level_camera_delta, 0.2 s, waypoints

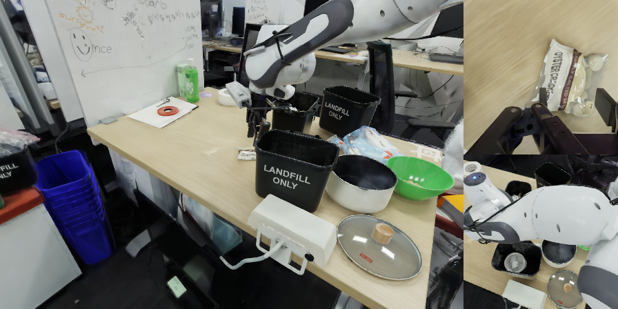R 78 403 720, -11 99 2, -27 -5 96, 55. Camera 468, 1 54 84, 100 -1 0

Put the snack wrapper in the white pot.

R494507505495524498534
